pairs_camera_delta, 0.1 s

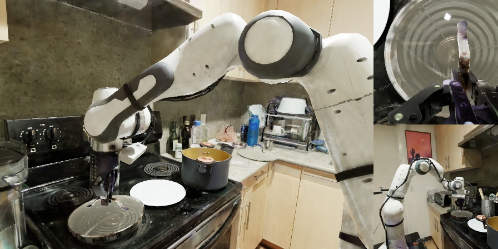R -252 237 683, -6 98 17, -13 16 -98, 15. Camera 441, 6 -98 -17

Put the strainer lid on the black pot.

position x=+2 y=-2 z=+0 rotation rx=+0.1 ry=-0.2 rz=-0.4 grip=-15
